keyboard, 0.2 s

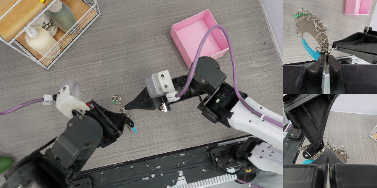R -32 527 66, -95 5 -29, -30 -5 95, 2. L -57 526 36, 30 71 63, 70 -61 36, 4. Camera 764, 0 98 18, 100 0 0

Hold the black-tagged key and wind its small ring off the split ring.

R> f2 s2 k1 j3 x2 L> a1 f2 s2 k1 j1 x4
